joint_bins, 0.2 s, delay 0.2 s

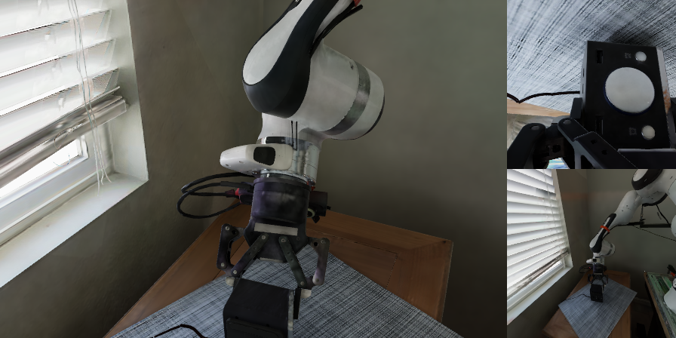R joints -72 49 39 -131 2 141 -135, 396 -75 76, -9 67 -74, -99 -14 -1, 74. Camera 255 336 513, 31 -82 -48, -94 -35 0

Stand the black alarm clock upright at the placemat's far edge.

152 110 117 120 117 144 155 98
